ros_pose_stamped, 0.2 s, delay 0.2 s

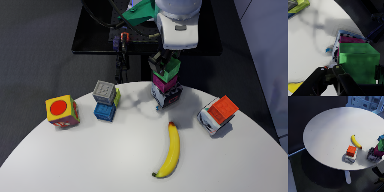R 353 42 171, 0 0 -100, -73 68 0, 49. Camera 673 -19 615, -45 -1 -89, -2 100 0
pose: {position: {x: 0.3527, y: 0.0415, z: 0.1714}, orientation: {x: -0.398, y: 0.918, z: 0.000, w: 0.000}}
gripper: {position: 0.0488}

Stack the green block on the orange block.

pose: {position: {x: 0.3920, y: 0.1057, z: 0.2035}, orientation: {x: -0.367, y: 0.930, z: -0.001, w: 0.002}}
gripper: {position: 0.0087}
